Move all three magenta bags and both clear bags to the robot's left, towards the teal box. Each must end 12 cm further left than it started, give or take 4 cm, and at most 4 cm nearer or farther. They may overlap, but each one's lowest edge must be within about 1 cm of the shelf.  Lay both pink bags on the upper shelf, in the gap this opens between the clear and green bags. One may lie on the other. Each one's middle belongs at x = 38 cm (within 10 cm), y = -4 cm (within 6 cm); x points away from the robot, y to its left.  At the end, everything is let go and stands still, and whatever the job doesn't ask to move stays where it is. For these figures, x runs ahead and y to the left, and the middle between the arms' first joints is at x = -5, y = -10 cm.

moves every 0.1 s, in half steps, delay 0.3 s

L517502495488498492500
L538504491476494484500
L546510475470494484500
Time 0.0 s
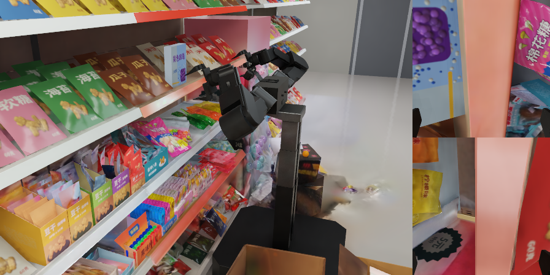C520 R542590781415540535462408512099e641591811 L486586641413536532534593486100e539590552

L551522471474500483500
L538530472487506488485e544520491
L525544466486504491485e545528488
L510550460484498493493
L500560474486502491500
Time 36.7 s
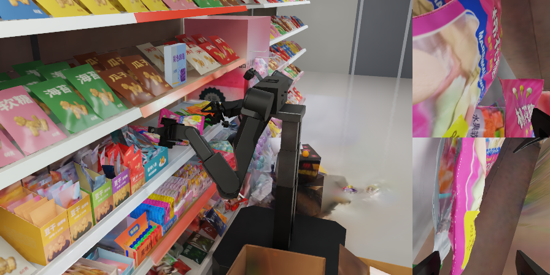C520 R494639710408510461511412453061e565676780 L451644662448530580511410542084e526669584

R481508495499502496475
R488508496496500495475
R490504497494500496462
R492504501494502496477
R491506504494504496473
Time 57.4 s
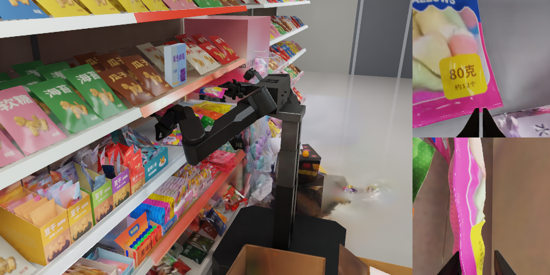C520 R518616765405490469514402489026e632647805 L447651662449581531545494589003e495618577

L498502453498502501500
L499508455497500499500
L495504461498500501500
L495508465
L493506471
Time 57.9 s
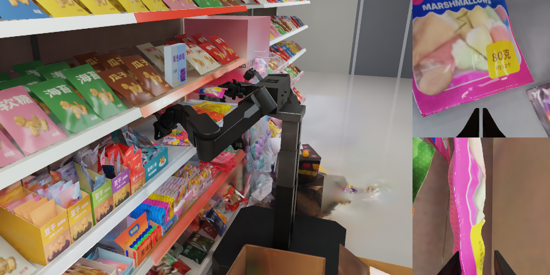C520 R518616765405490469514402489026e632647805 L447646649448578534552498585003e507610565

L494506474497498499500
L495508476
L494508474499498498500
L494508474
L493506477
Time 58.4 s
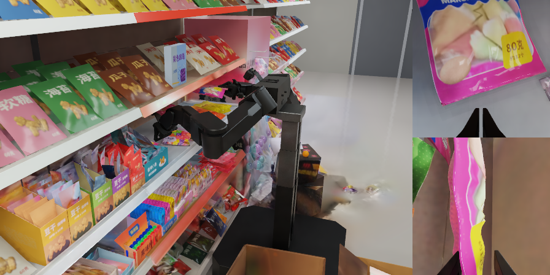C520 R518616765405490469514402489026e632647805 L447646644447578534554500584003e512606561

L494506485
L493508492
L493508494
L495508493
L495508493
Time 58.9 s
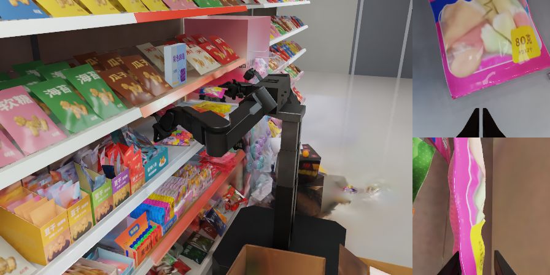C520 R518616765405490469514402489026e632647805 L447646641447578534554501584003e515603560

L496506495
L497502497
hold
hold
hold
L492502497496490501500
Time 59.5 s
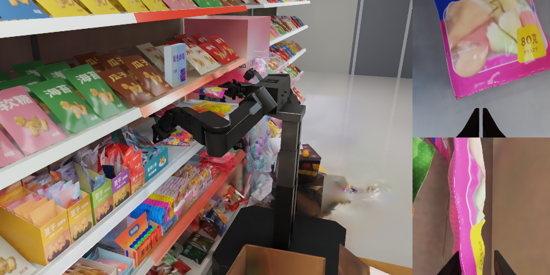C520 R518616765405490469514402489026e632647805 L447647640447578533553500585003e514604560

L486502493493480503500
L486498503491480506500
L489496511493482503500
L490496508493482503500
L488498503493480503500
L487500501492482501500
L484498498492480501500
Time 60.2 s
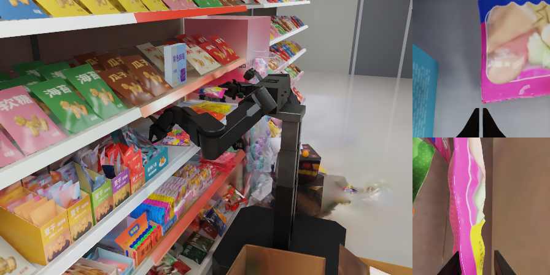C520 R518616765405490469514402489026e632647805 L442647635441579515533507594003e509608563

L479500491491476499500
L477500490491478499500
L477504490491478499500
L478508487491476499500
L468530506496486500500e462490535
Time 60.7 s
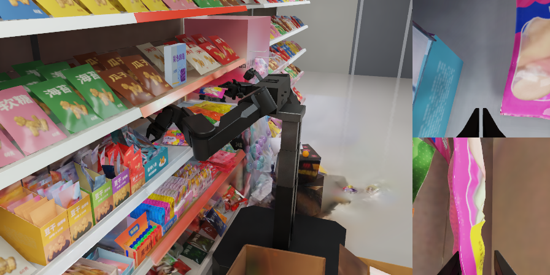C520 R518616765405490469514402489026e632647805 L438647632440580496513515598003e501611569

L458548523e463498536
L474532517
L482526514
L481532512
L503530525499518498500
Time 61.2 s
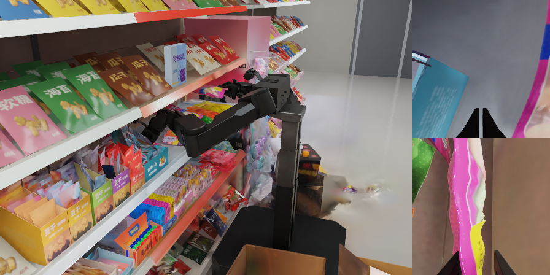C520 R518616765405490469514402489026e632647805 L431653632441580485500518598003e494611576

L527516536499534496500e512496487
L543504539499540498500e521488477
L546498540498542501500
L547502542500542500500
L548504539499542498500
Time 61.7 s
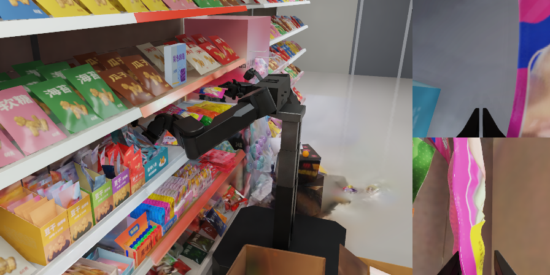C520 R518616765405490469514402489026e632647805 L430657637440579493514519597003e493612577

L546502535500540500500
L540498531500534500500
L533500523500524500500
L522498523502510499500
L518498523500500500500
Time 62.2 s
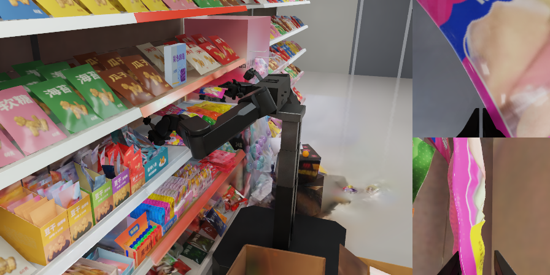C520 R518616765405490469514402489026e632647805 L439658646441580514547520586003e498610572

L515496526
L516496535501504502500
L512494530501502502500
L512494530501502502500
L512494530
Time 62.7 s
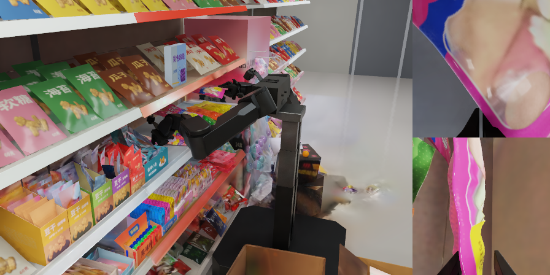C520 R518616765405490469514402489026e632647805 L442658649442580516550519585003e498611572

L512494525501504502500
L509494518
L508494514
L505494513
L505494513
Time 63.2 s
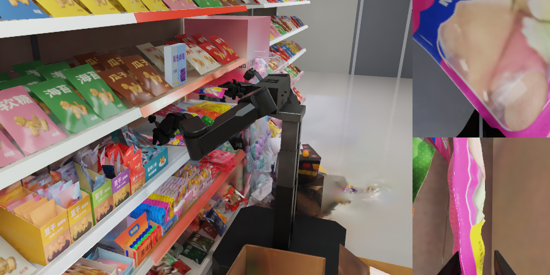C520 R518616765405490469514402489026e632647805 L443658652442580515548518586003e495612575

L506496509
L504496505
L501498504
hold
hold
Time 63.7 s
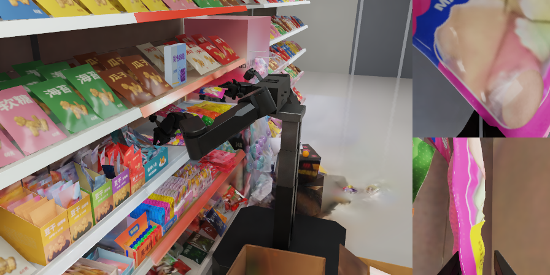C520 R518616765405490469514402489026e632647805 L444658653442580516549519585003e495612575

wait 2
L512494487494510507500
L524486473487518512500
L522476459486522514510
L507466458486524519510
L501464465487524522526
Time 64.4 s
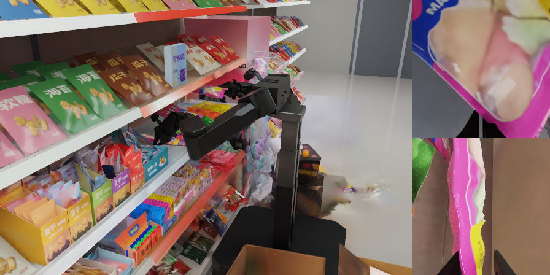C520 R518616765405490469514402489026e632647805 L446657654440578517553523581003e496611574

L503468471489524522521
L509476473487522520531
L507478475487522520521
L514484481486524519529
L515486479485522521519
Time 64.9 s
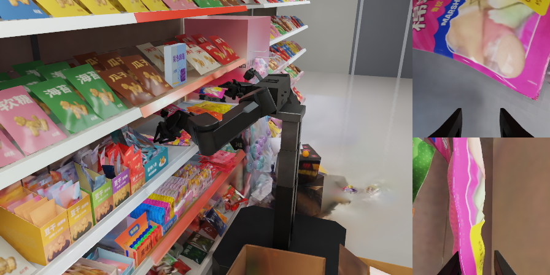C520 R518616765405490469514402489026e632647805 L448649649432569526566542562036e506604565

L518488480484522519510
L518490480481522518500
L514486475482520520500
L513482473483520517500
L507484474483520517500
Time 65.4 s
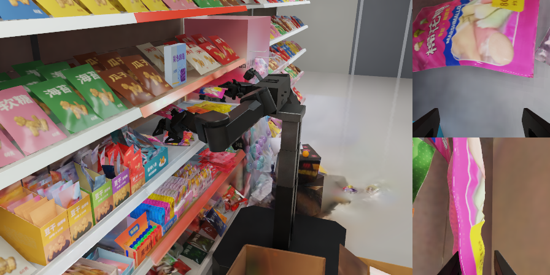C520 R518616765405490469514402489026e632647805 L451645647426558535568563538069e515599560

L496480478485522521500
L489490483485522521500
L477494479486520523500
L474504478486518519500
L475510475486518519500
